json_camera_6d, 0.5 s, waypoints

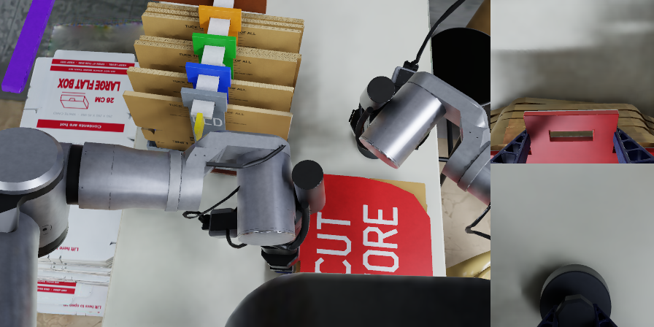R 254 -54 926, 14 -5 99, 93 34 -12, 27. L 75 131 825, 14 36 92, 8 -93 36, 63. Camera 891, 0 -36 -93
{"right": {"position": [0.254, -0.054, 0.926], "rotation": [0.328, -0.940, -0.092, 0.934, 0.337, -0.119], "gripper": 0.027}, "left": {"position": [0.075, 0.131, 0.825], "rotation": [-0.987, -0.026, 0.162, 0.083, -0.931, 0.355], "gripper": 0.063}}

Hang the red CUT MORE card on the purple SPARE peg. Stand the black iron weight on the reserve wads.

{"right": {"position": [0.254, -0.054, 0.926], "rotation": [0.327, -0.940, -0.092, 0.934, 0.337, -0.119], "gripper": 0.000}, "left": {"position": [0.047, 0.114, 0.791], "rotation": [-0.981, -0.125, 0.146, 0.166, -0.935, 0.313], "gripper": 0.040}}
